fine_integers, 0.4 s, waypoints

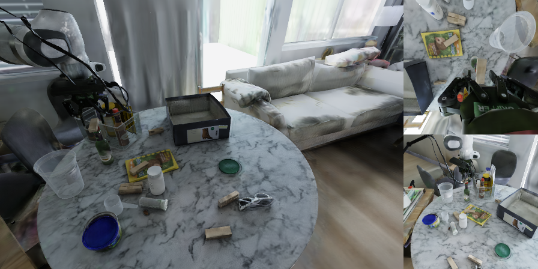R 495 135 195, -1 1 -100, -81 59 1, 58. Camera 216 -545 561, 67 48 -56, 58 -82 0
49514,13476,19540,14170,-27942,-189,5810

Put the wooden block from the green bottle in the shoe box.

49176,13267,19282,14212,-28082,-15,1791
